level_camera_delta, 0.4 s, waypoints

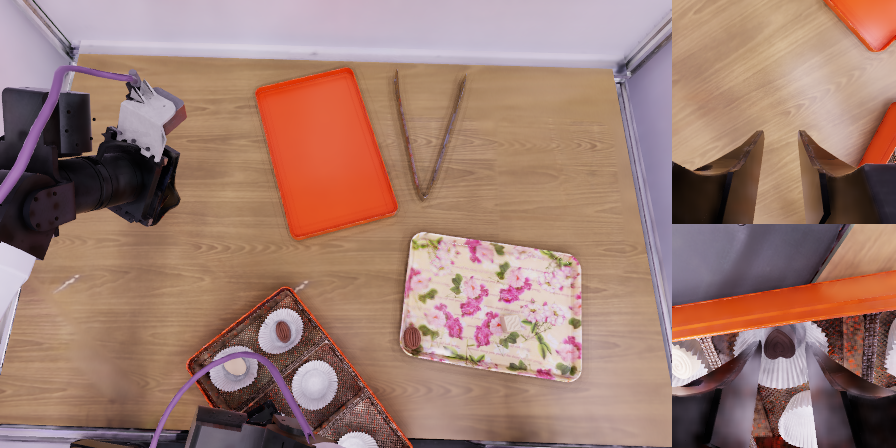R -104 711 -117, -36 91 -20, -50 0 87, 37. L -235 555 217, 29 82 49, 86 1 -51, 29. Camera 752, 0 96 29, 100 0 0

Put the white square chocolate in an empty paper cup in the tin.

R515432505500503500509 L500500500500500500499
